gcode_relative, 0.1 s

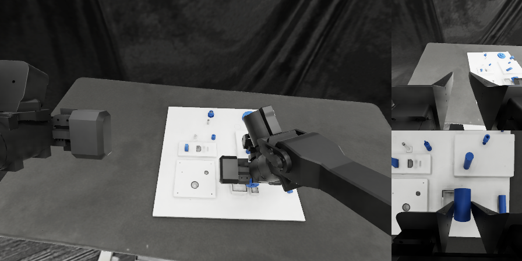R 399 -102 59, 35 2 -94, 6 -100 0, 30. L 351 249 283, 77 0 -63, 1 -100 1, 30. Camera 143 35 547, 62 3 -78, 8 -100 2

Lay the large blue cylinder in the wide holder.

T1 G91 G1 X-0.1 Y1.2 Z0.1 A-0.1 B0.0 C0.1 S24.2
T2 G91 G1 X0.0 Y0.0 Z0.0 A0.0 B0.0 C0.0 S29.7
